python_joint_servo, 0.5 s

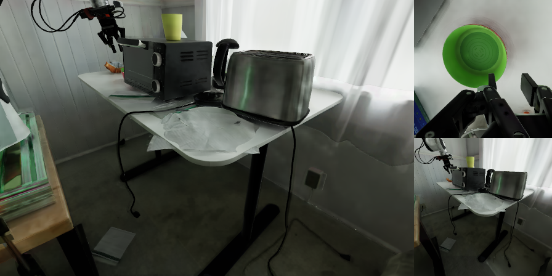R joints 34 31 18 -95 -25 123 22, 473 484 148, 14 -12 -98, -67 72 -18, 36. Camera 117 -649 251, 56 67 -48, 77 -64 1
arm.servo_j([0.585, 0.543, 0.317, -1.657, -0.442, 2.151, 0.377])
arm.gripper.move(0.036)

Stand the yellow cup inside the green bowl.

arm.servo_j([0.468, 0.248, 0.333, -1.668, -0.279, 1.906, 0.129])
